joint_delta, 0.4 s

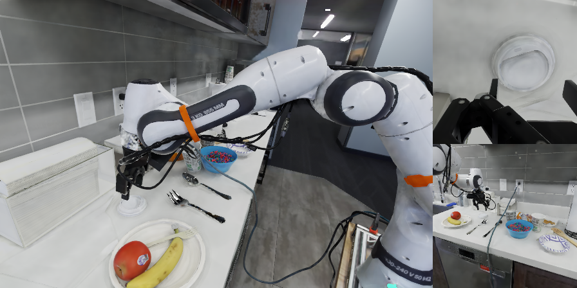R joints 21 42 8 -76 -7 128 3, 700 344 66, 14 6 -99, -44 90 0, 75. Camera 202 643 491, 51 -76 -40, -79 -60 11

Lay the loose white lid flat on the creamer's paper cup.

R496531499470497575496514
